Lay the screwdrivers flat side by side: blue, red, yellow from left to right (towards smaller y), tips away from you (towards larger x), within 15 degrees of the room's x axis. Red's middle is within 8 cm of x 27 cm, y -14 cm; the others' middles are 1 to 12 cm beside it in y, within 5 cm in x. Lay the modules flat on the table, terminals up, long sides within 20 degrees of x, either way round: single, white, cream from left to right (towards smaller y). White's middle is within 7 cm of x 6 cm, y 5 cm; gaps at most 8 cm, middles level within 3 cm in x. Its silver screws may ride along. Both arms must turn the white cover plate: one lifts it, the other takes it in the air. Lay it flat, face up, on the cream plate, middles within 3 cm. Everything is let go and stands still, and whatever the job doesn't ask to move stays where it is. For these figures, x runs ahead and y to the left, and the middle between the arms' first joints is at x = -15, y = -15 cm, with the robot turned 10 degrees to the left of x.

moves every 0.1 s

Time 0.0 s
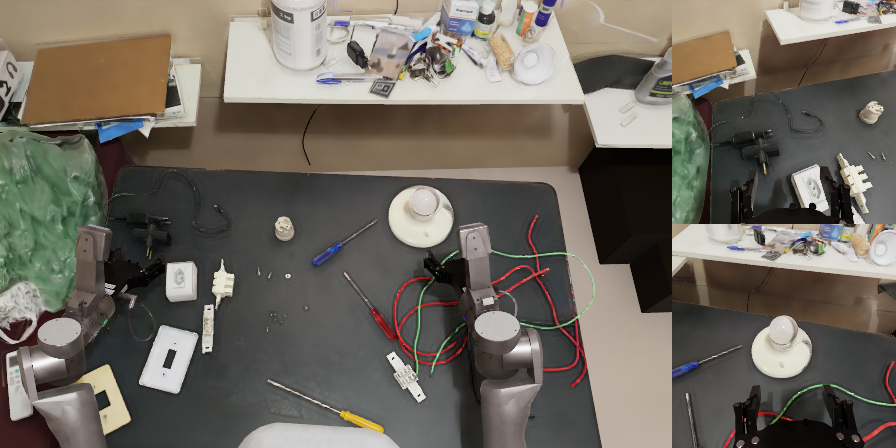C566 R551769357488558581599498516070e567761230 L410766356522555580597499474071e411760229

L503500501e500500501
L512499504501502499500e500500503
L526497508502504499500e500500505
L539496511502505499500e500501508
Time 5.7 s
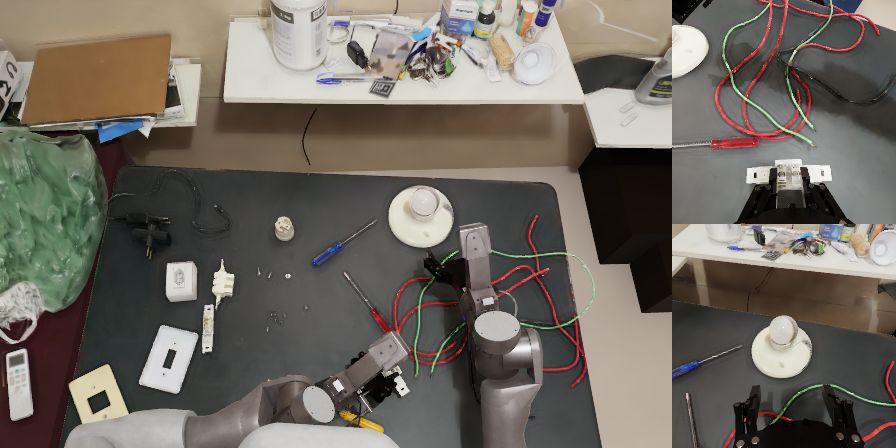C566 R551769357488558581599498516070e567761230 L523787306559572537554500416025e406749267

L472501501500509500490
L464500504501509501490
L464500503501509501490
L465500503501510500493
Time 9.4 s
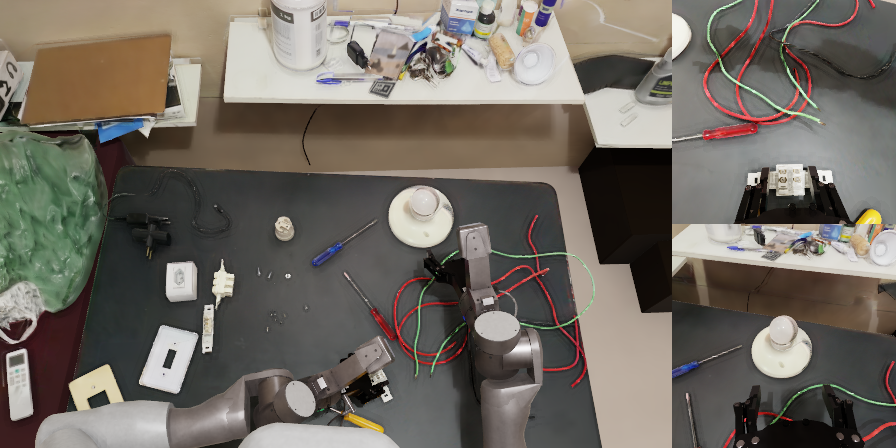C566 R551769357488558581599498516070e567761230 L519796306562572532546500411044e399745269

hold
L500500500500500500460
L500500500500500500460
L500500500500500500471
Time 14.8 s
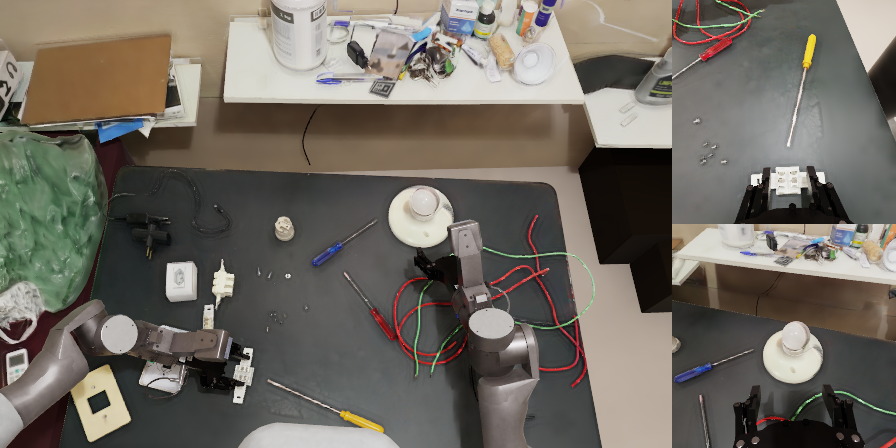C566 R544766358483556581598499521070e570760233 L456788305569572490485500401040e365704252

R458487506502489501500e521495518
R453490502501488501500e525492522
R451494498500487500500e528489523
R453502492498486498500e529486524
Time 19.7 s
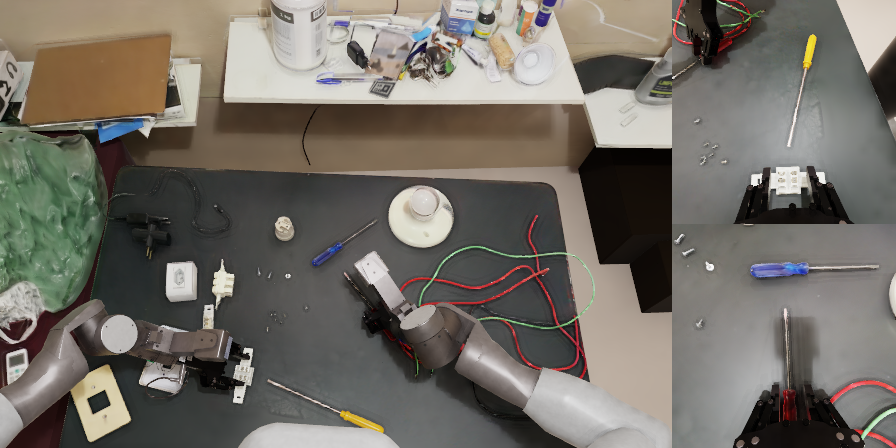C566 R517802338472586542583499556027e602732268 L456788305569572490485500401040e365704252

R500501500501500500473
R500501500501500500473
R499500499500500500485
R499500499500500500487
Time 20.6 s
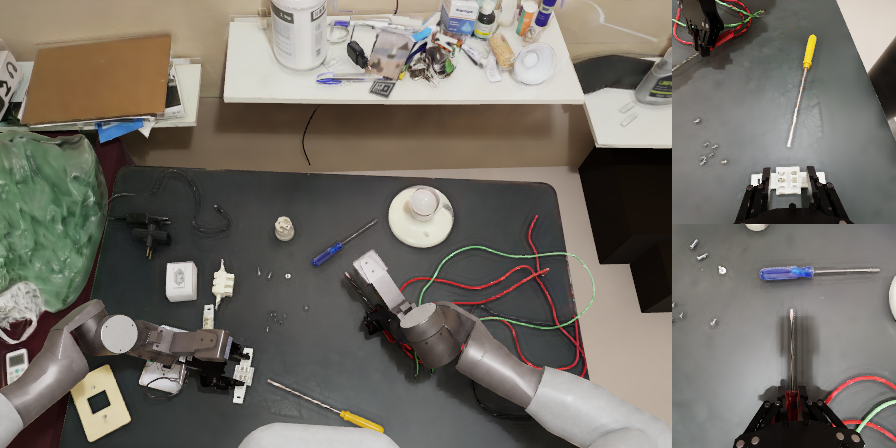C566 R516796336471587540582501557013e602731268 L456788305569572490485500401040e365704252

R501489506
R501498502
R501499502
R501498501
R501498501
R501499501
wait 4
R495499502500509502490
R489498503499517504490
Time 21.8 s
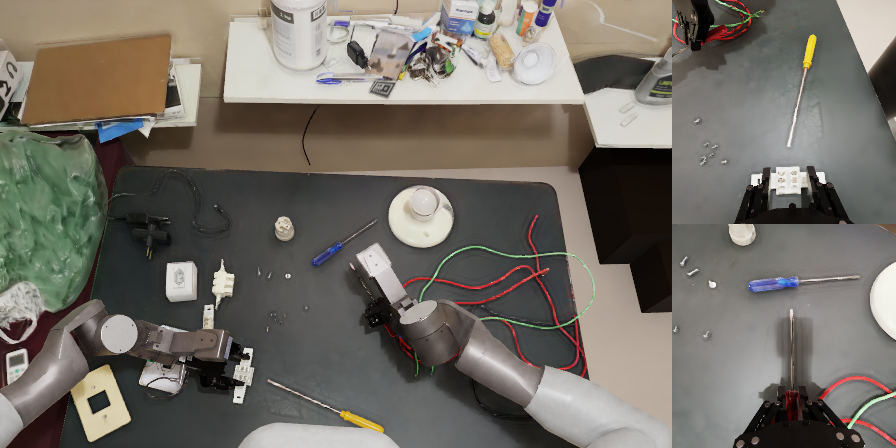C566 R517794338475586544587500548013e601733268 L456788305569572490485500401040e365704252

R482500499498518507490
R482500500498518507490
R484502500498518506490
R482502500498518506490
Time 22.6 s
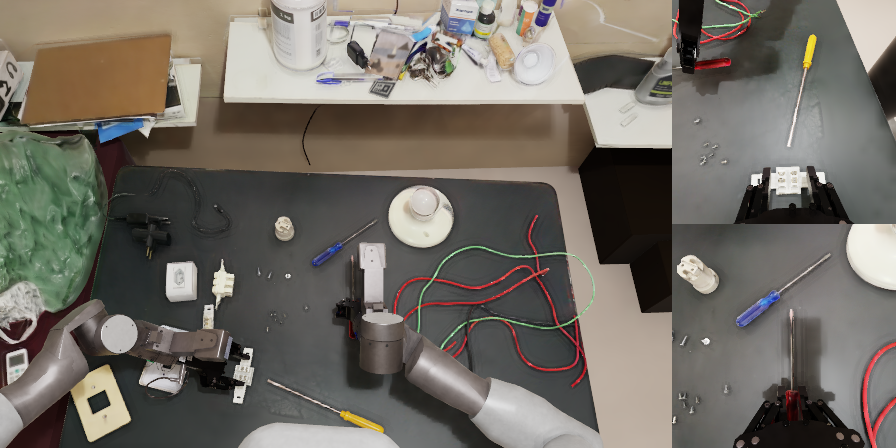C566 R506797340486585551599517500013e584748267 L456788305569572490485500401040e365704252

R496515498499504501490
R497513497e500499502
R497508497e502498503
R500503499
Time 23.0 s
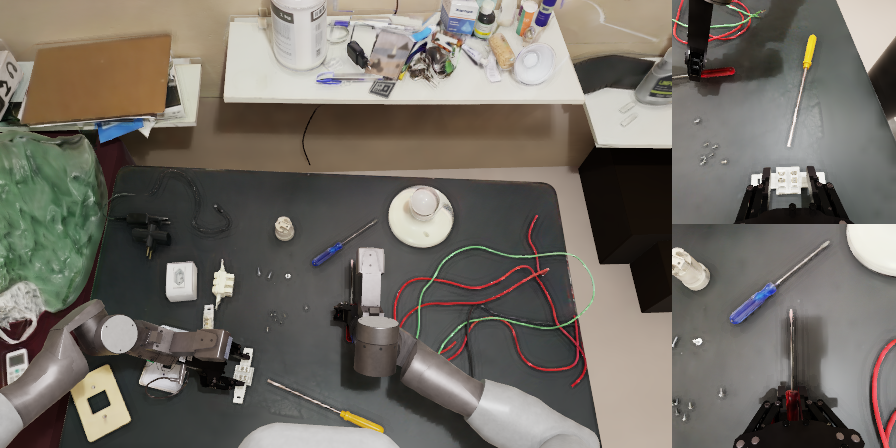C566 R505801340487585551599517498013e583748267 L456788305569572490485500401040e365704252

R500501500500500500514
R499501500500500500514
R499501499500500500511
R498501499
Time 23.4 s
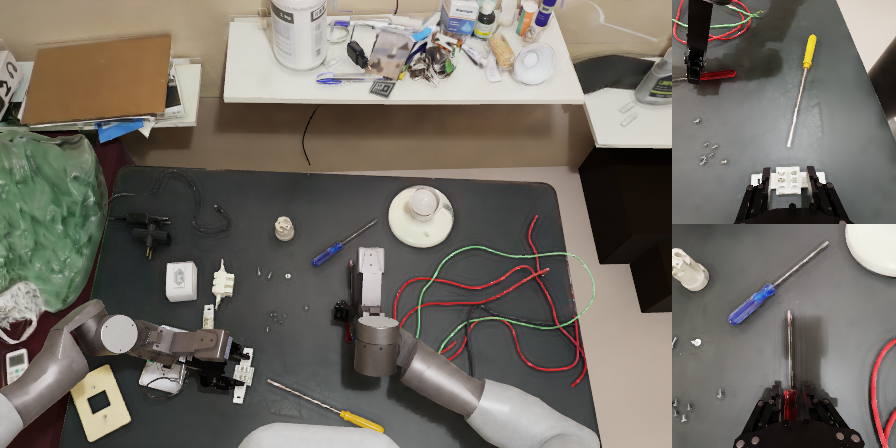C566 R506801340487585551599517498026e583748267 L456788305569572490485500401040e365704252

hold
hold
hold
R500483500
R500465500
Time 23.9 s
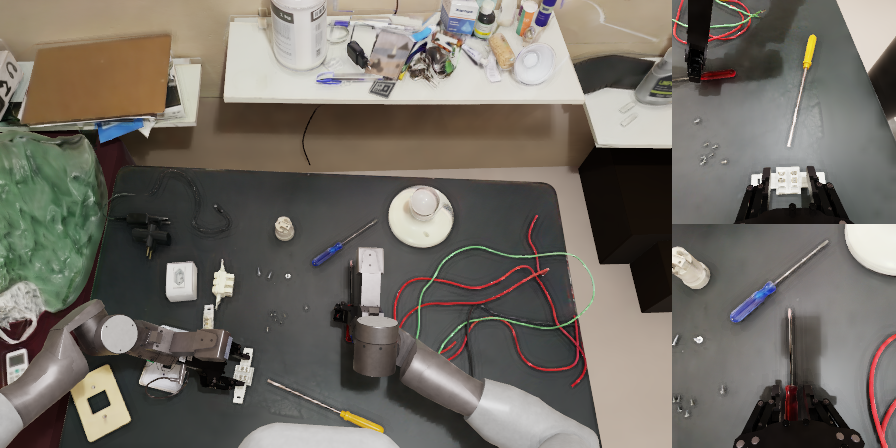C566 R506797339487586550599516497026e583748267 L456788305569572490485500401040e365704252

R499471503
R499489503
hold
hold
R512491500 L508501513500496500494
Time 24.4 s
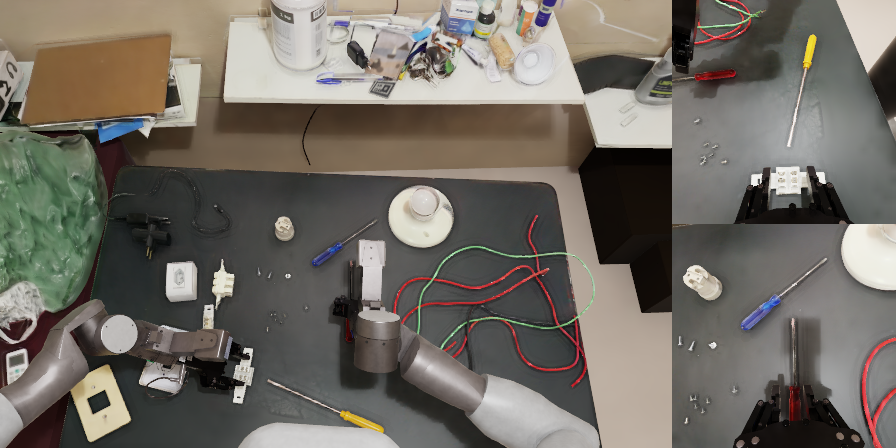C566 R506792339486585551599517498026e584747268 L457788306569572491486500401040e366704253

R524483500 L516502525500491500494
R531479502 L520501530500489500500
R531480502 L520502530500489500500
R531480502e531475499 L520502530501489500500
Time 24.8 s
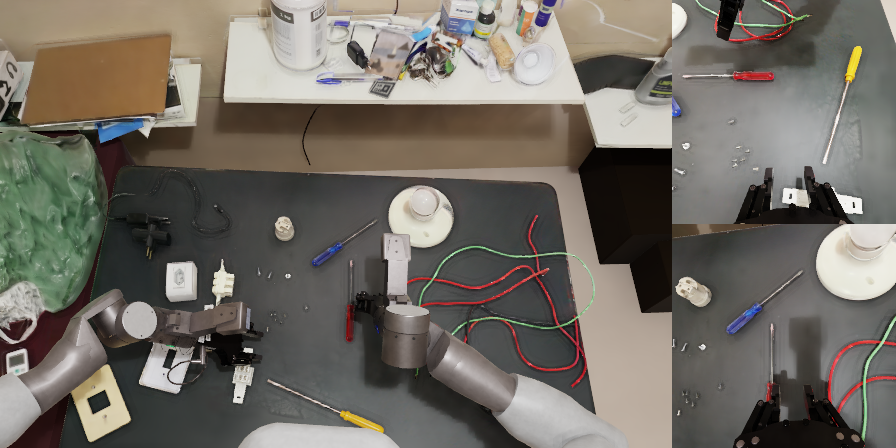C566 R516784339486585550598517498026e593742267 L464789318570572502503500400035e368708259

R531479502e532470500 L520502530500490500500
R520486503 L520502529500490500500
R507494502 L521502530500489500500
L521502529500489499500
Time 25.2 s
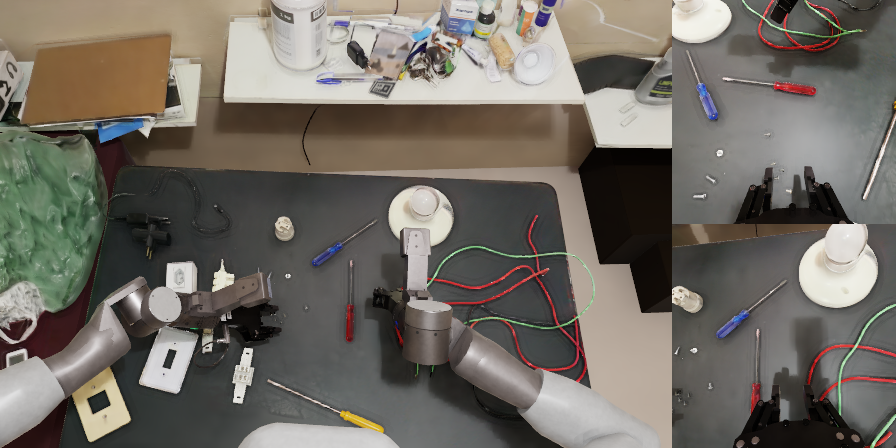C566 R523780340487585551599516498026e599736267 L470789329568572512517500401035e372712265

Re506490505 L521502529500490499500
Re507488506 L520503529500489500500
R502499501 L521503529500489500500
L521503528500490500500
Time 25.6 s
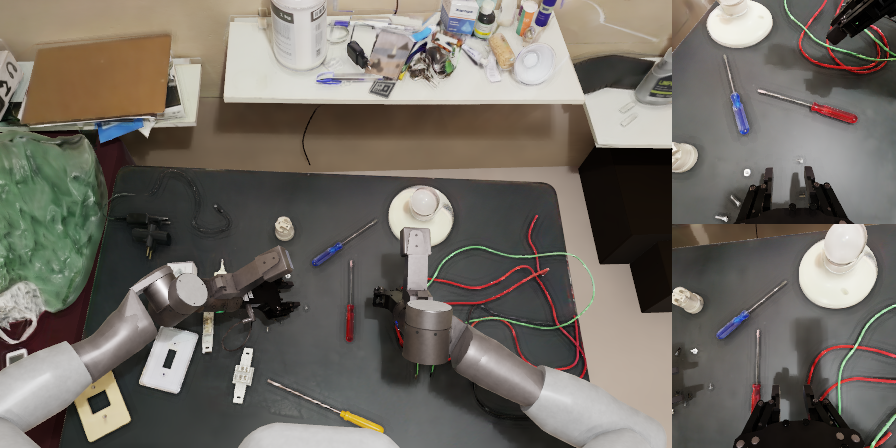C566 R523780340487585551599517498026e601733268 L479790344565572524534500406035e379718273

L520502529500489500500
Re506488506 L521502529500489500500
Re506486508 L521503529500489499500
R501499501 L520503527500490499500
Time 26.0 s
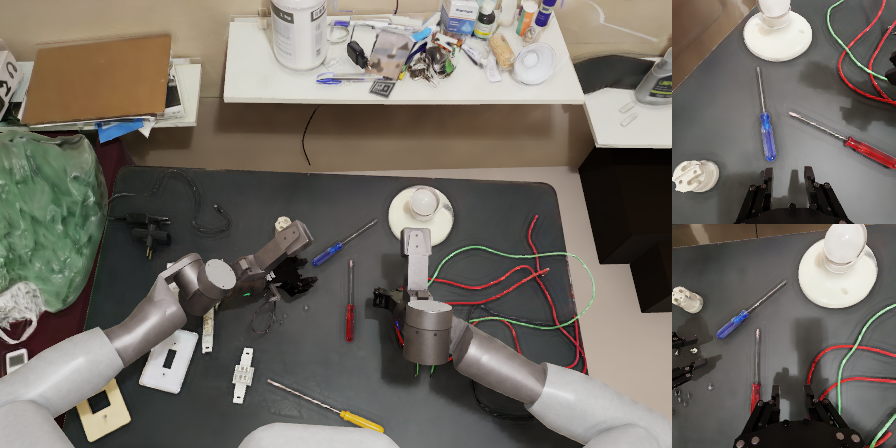C566 R523780340487585551599517498026e602730270 L487791356561572535549501413035e387724279

L516503522500492500500
L513502517500494500500
Re505489506 L507501509499496500500
Re505487506 L506501508499497500500
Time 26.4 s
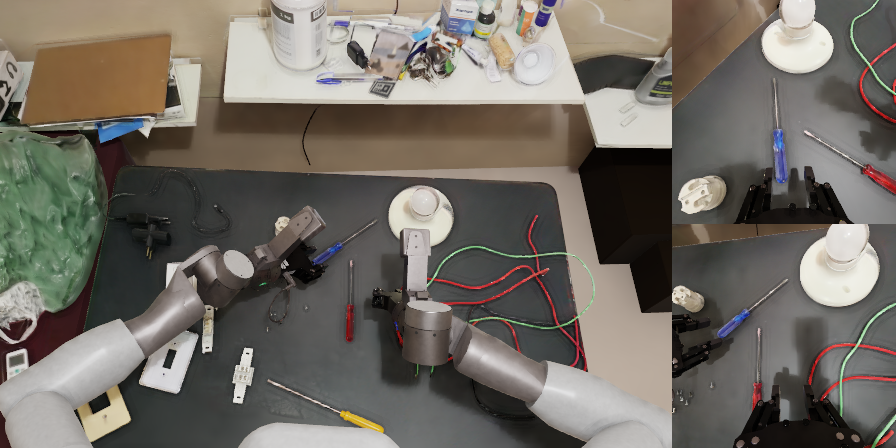C566 R523780340487585551599517498026e602729271 L491791362557572539556500417035e393727282

R502499501 L506502510500496500500
L507502509500496500500
L506502506
L505501506500498500500
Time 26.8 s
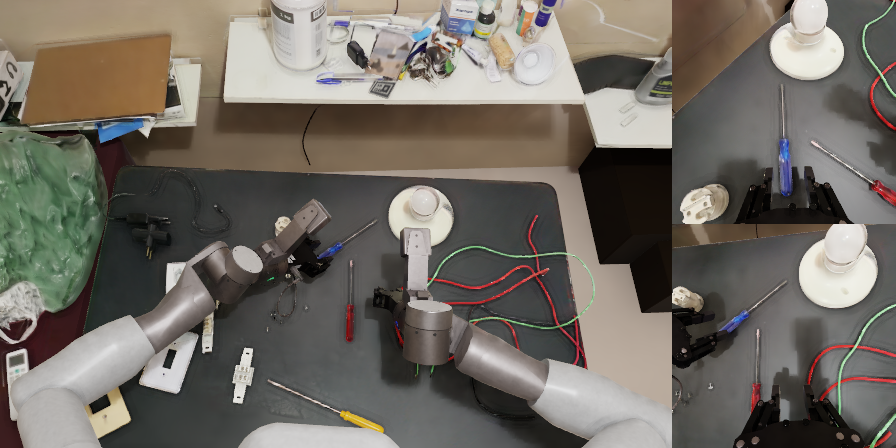C566 R523780340487585551599517498026e603727272 L493791366556572542560500420035e397729284

Re504488506 L504501506500497500500
Re504487506 L504501506
R501499502 L504502505500498500500
L503501504
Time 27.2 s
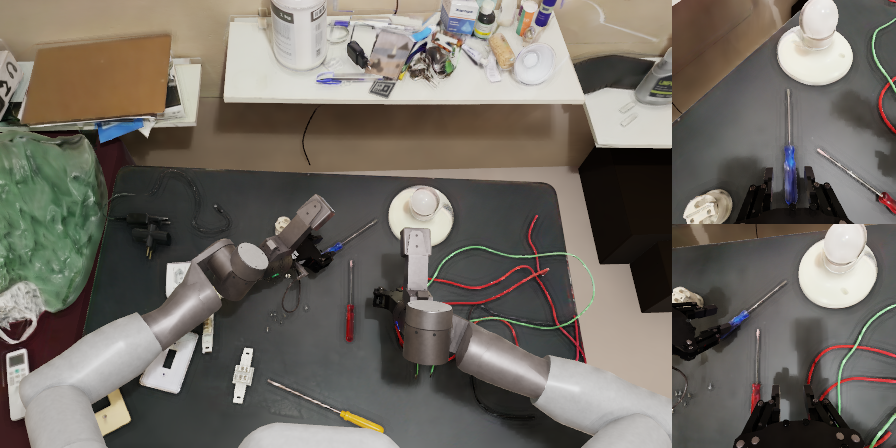C566 R523780340487585551599517498026e604725273 L494791368554572544562501422035e399729285

L502501501
hold
hold
hold
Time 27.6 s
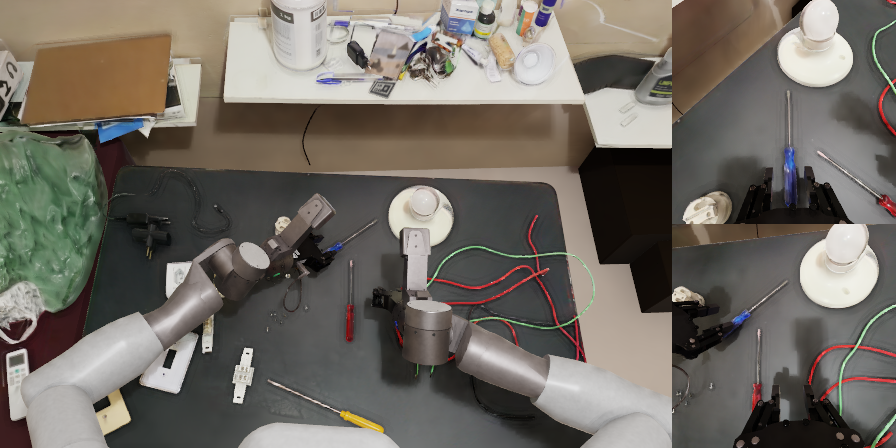C566 R522780340487585551599517498026e604725273 L494791369554572544562501422035e399730285

hold
hold
hold
L503502501
L504504502
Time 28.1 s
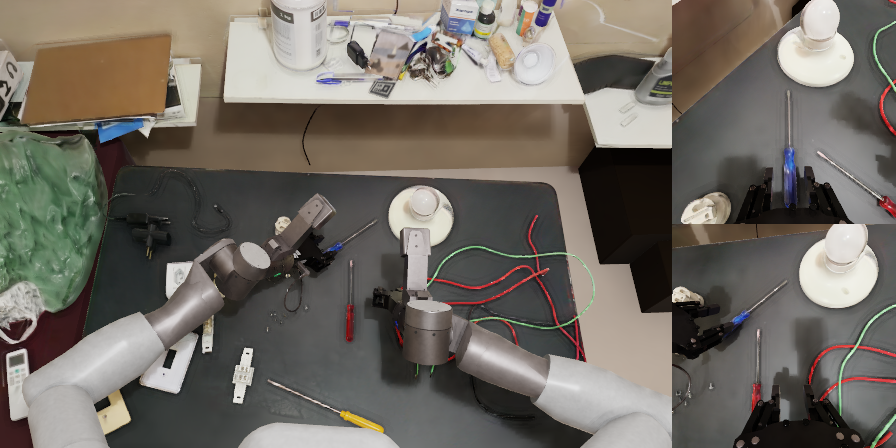C566 R523780340487585551599517498026e604724273 L495792369554572544562501422035e400730285

L504504502
L504505501
L504505501
L504506501
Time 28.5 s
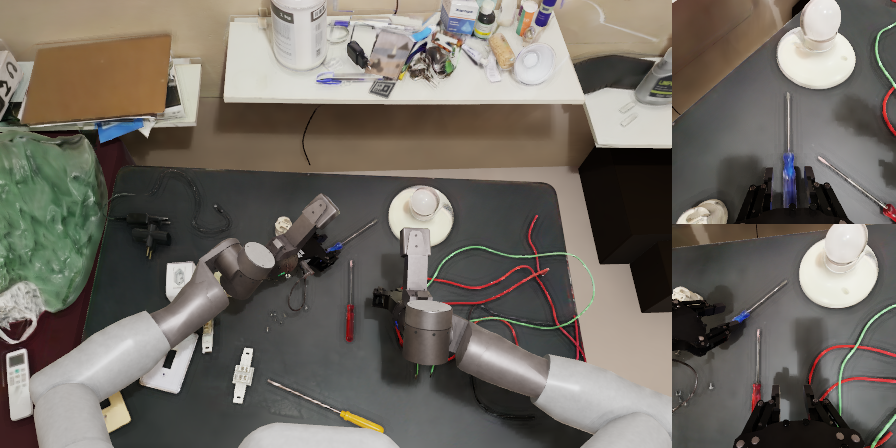C566 R523780340487585551599517498026e604724273 L496794370554572544563501422035e402731286

L503506502
L504506501500501500500
L503506501
L502507500
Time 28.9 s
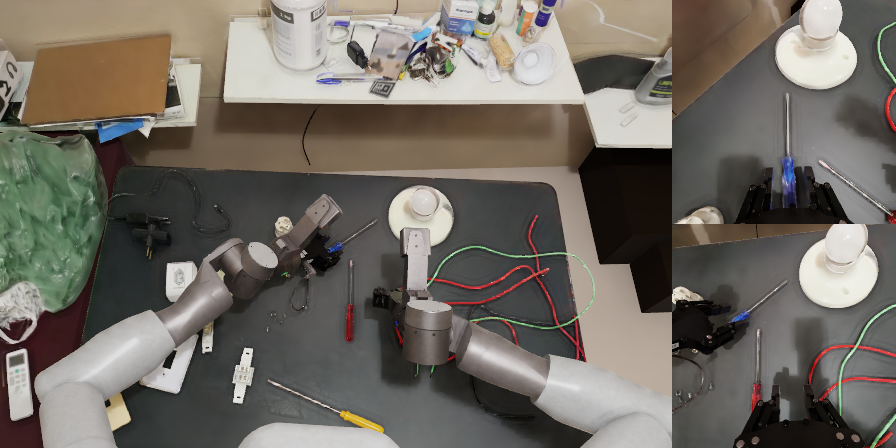C566 R523780340487585551599517498026e604724273 L498796370555572544562501422035e403731287

L501507500
L501507499
L500507500499501500500
L500508500
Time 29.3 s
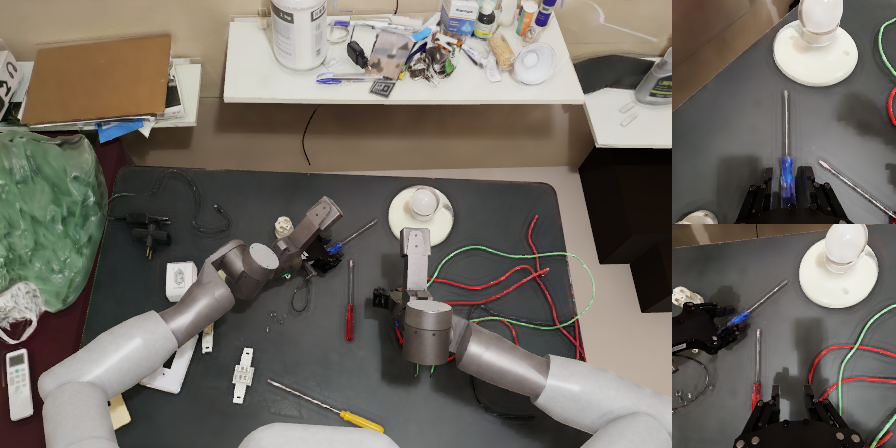C566 R523780340487585551599517498026e604724273 L498799370555572543562500421035e404732287

L499505500
L500504500
L500506499
L500508499
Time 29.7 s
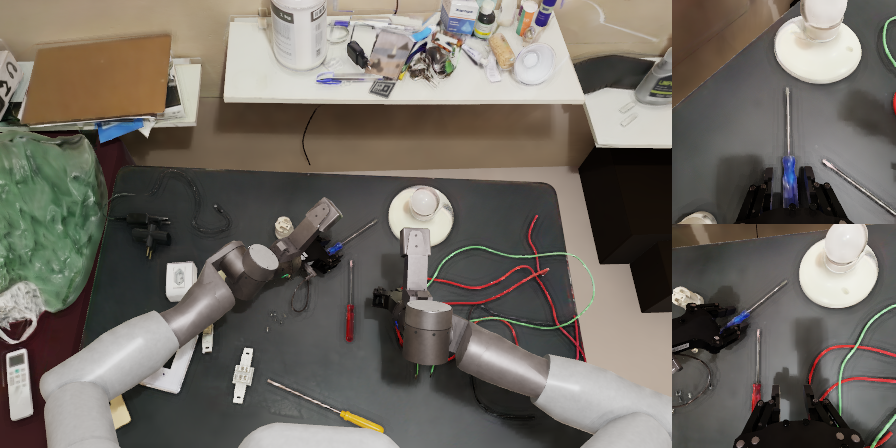C566 R523780340487585551599517498026e604724273 L498801371555572543562500421035e405732287

L500508499
L500507499
L500500500
L500500500500500500500
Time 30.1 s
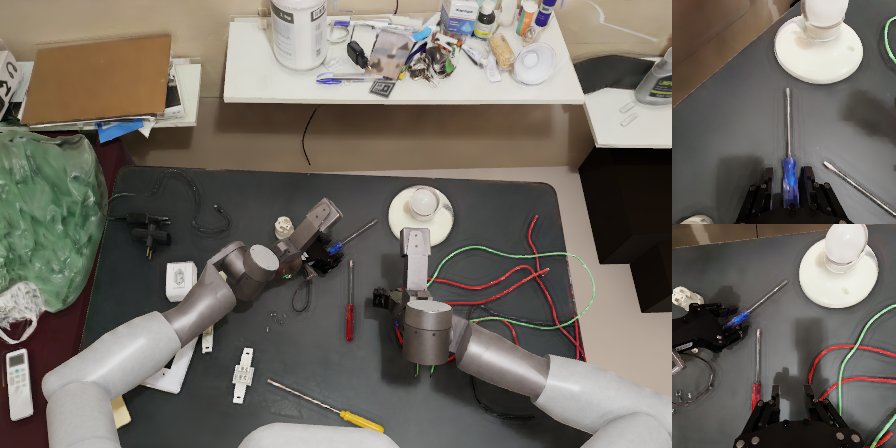C566 R523780340487585551599517498026e604724273 L498801371555571543561500421035e405732287

hold
hold
L499501500500500500466
L499501500500500500466
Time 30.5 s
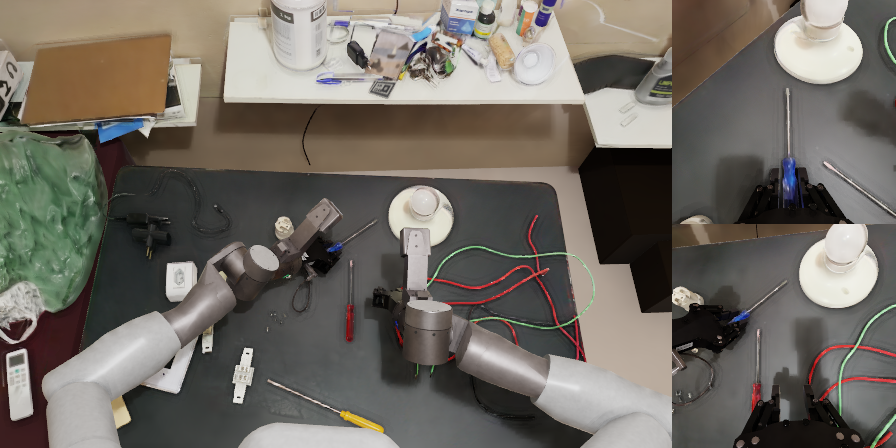C566 R523780340487585551599517498026e604724273 L498801371555571543561500421019e405732287

L500501500500500500479
L500500500500500500486
L500500500500500500486
L500500500500500500486
L500485499
L501470498499501501490
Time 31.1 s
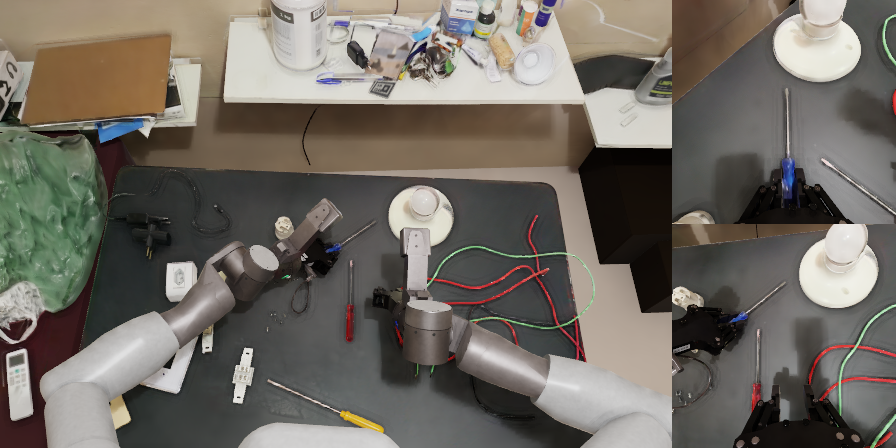C566 R523780340487585551599517498026e604724273 L498799370555572542561499421015e405732287

L502474502
L502487504
L500498501
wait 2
L498499488500491500490
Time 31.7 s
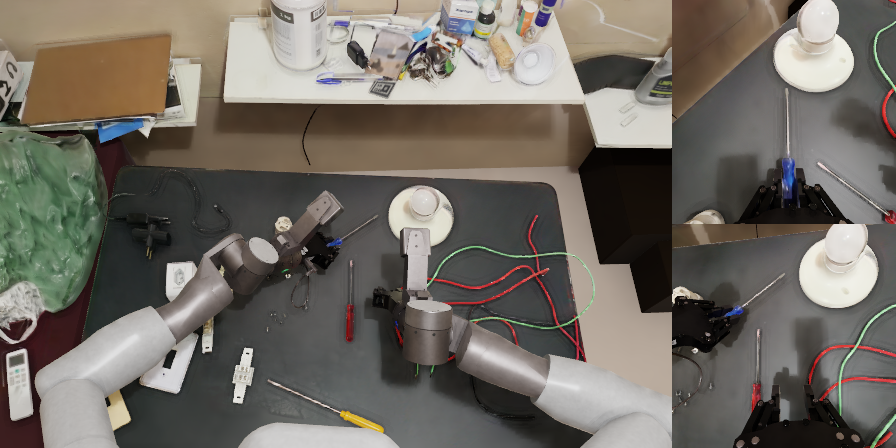C566 R523780340487585551599517498026e604724273 L497794371553572544563501423015e404731286

L496498476500483500490
L501500464500482499490
L501500465500482499490
L501500465499482498490
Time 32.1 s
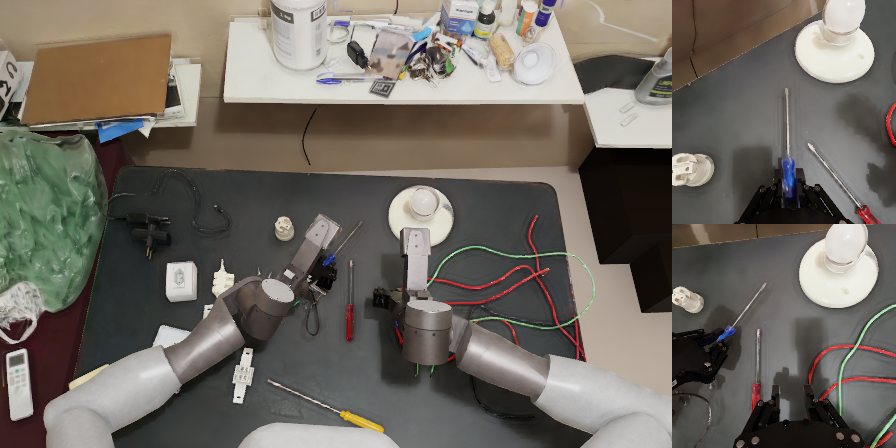C566 R523780340487585551599517498026e604724273 L495794361540572557580502441015e403741277

L502500465499482498490
L501501465499481498490
L502502466499481498490
L502506466499482498490
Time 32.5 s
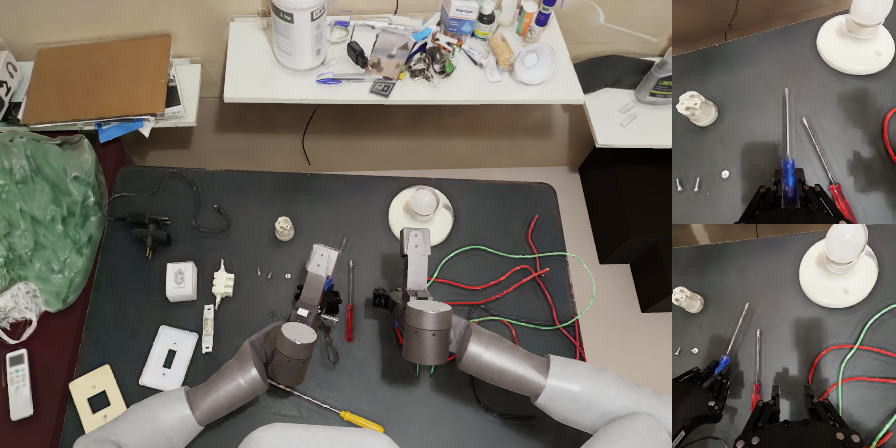C566 R523780340487585551599517498026e604724273 L494794347521571567595502469015e412753264

L501508467499482498490
L501513474499487499490
L503516482499494499490e515512476
L500515492e510509480
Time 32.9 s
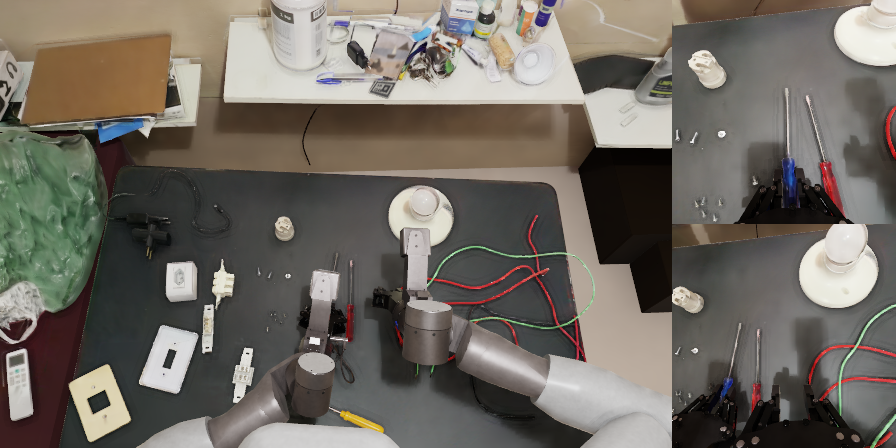C566 R523780340487585551599517498026e604724273 L494798339511571570599500484015e418759255

L500514495
L499507499
L500502500
L501500500500499500514
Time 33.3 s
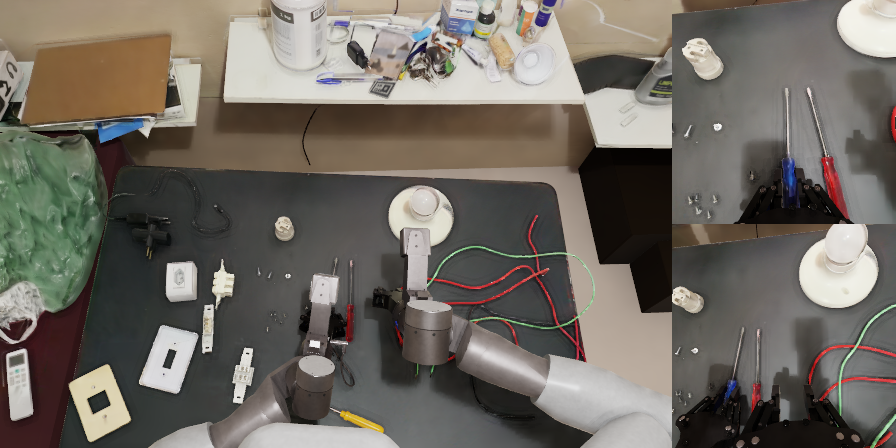C566 R523780340487585551599517498026e604724273 L494801338511572569599500484016e419760253

L500500500500499500513
L500500500500500500510
hold
hold
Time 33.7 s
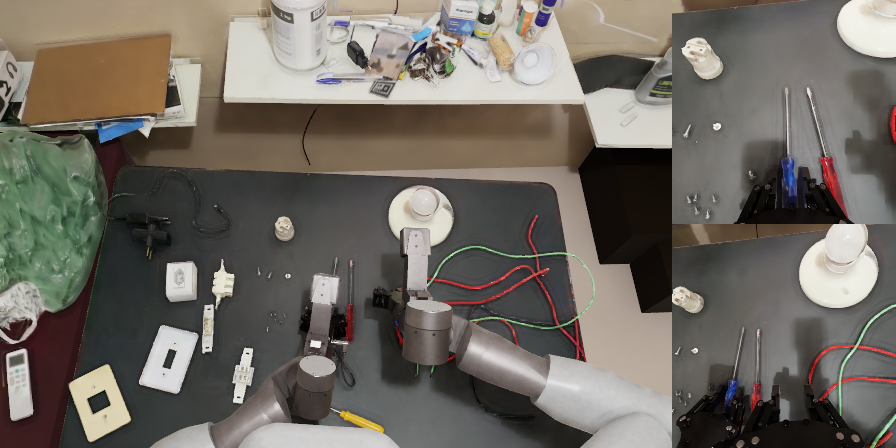C566 R523780340487585551599517498026e604724273 L494801338511572569599500485027e420760253

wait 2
L500483500
L500465500
L503472501e511504494
L503489502e508503493
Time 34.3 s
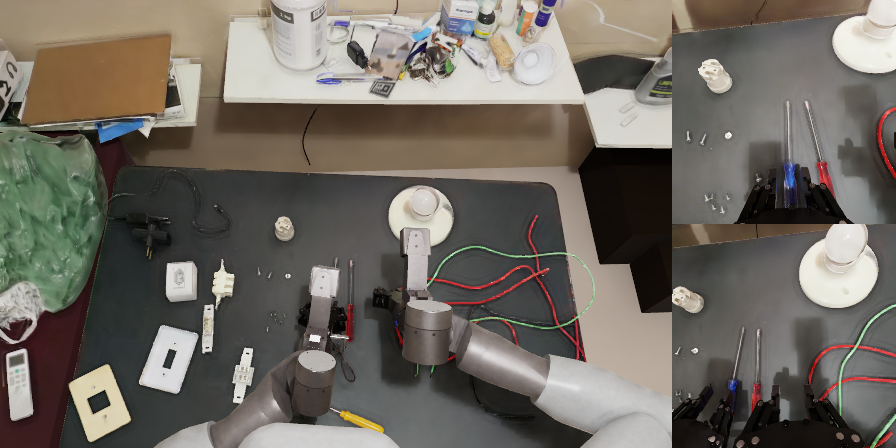C566 R523780340487585551599517498026e604724273 L494792339510571569599501485027e422761252

L501501498
hold
hold
hold
L492500502497507503536
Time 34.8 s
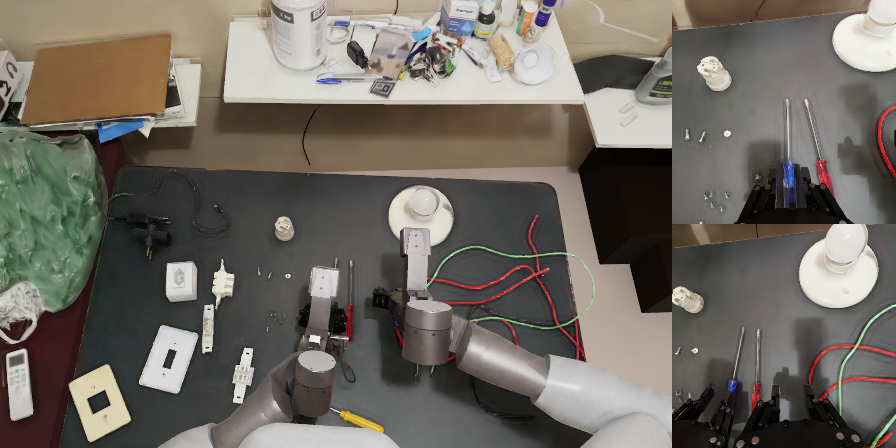C566 R523780340487585551599517498026e604724273 L494793338512573568598501482033e421760252

L483499505494514507536
L475495511495516509523
L476494512496516508505
L476495511496516508500
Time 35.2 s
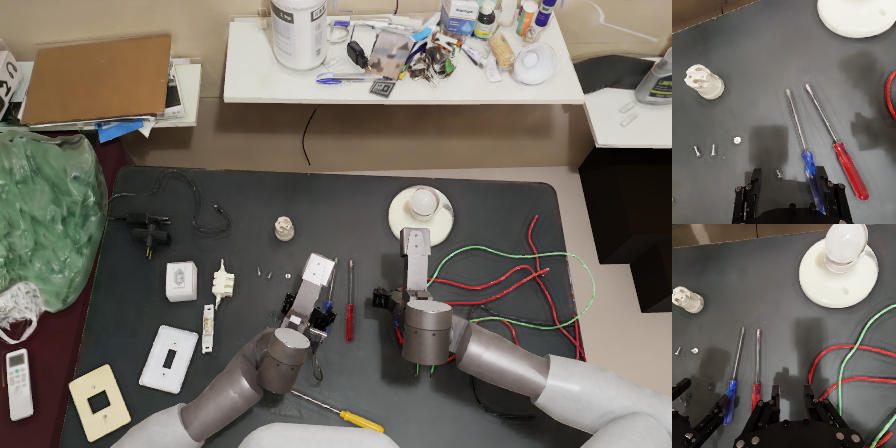C566 R523780340487585551599517498026e604724273 L486793339519581556591508458062e411755258

L475496511495516508500
L475495511495516509500
L475495512496516509500e463459538
L475496512495516509500e460445543
